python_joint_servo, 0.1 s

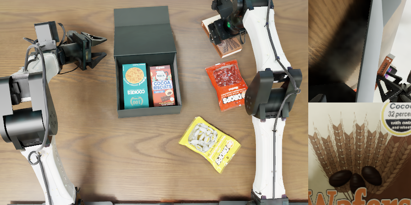R joints 4 154 148 -70 -7 -18, 564 -196 56, 23 12 -97, 39 -92 -3, 73. L joints 9 128 80 -7 56 -66, 508 195 75, 46 -76 -46, 58 -13 81, 48. Camera 34 47 903, 33 -2 -95, -1 -100 2
right.servo_j([0.074, 2.682, 2.580, -1.228, -0.121, -0.312])
right.gripper.move(0.073)
left.servo_j([0.160, 2.229, 1.402, -0.121, 0.984, -1.154])
left.gripper.move(0.048)

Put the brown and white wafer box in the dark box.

right.servo_j([0.072, 2.623, 2.567, -1.218, -0.107, -0.291])
right.gripper.move(0.032)
left.gripper.move(0.049)
